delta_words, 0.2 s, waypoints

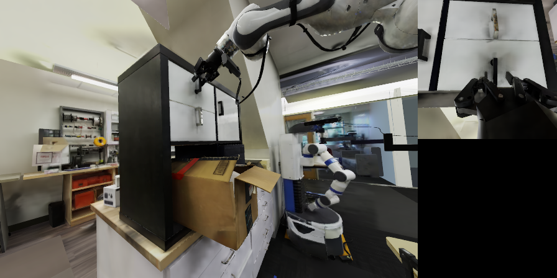R -39 -314 632, -71 50 50, -58 0 -82, 57. Camera 370, 0 -5 100, 100 5 0

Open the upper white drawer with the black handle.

R right 3 down 2 near 2 tipaway 0 close 1
